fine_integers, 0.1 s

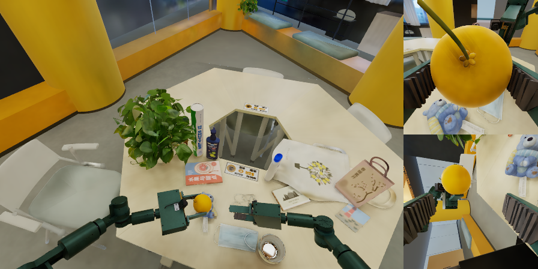R 353 -129 250, 23 93 -30, 4 -32 -95, 80. L 388 7 241, 27 -95 -15, -96 -28 1, 69. Base. Camera 61 0 1003, 69 0 -73, 0 -100 0
35301,-12918,25002,-18800,1170,-2456,8000,38839,668,24098,15423,-11478,13123,6930,0,0,0

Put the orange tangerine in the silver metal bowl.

36708,-10524,25774,-17276,1270,-2145,8000,38747,74,24767,14923,-11424,13373,5794,-6,-1,0
